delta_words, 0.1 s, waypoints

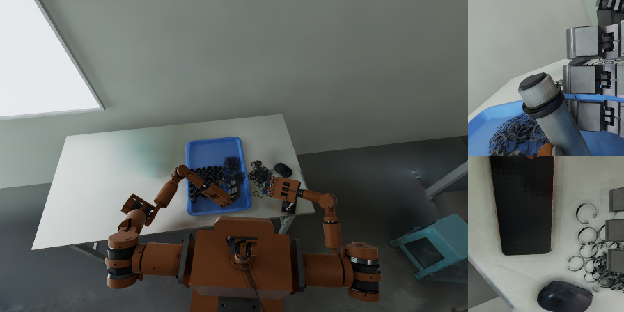R 287 1333 597, 49 87 4, 22 -8 -97, 86, tips -130 -42 140, -190 -137 125, -167 -168 125, -141 -194 112. L -49 1333 711, 23 10 97, 96 -20 -21, 26, tips -135 63 125, -126 99 122, -98 121 122, -74 144 110. Camera 1399, 0 83 56, 100 0 0

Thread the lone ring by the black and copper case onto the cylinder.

R right 11 up 2 away 15 ccw 9 close 1t500499500i501501500m501500500r501500500 L down 1 tipaway 0 open 1t500499501i500500500m501499500
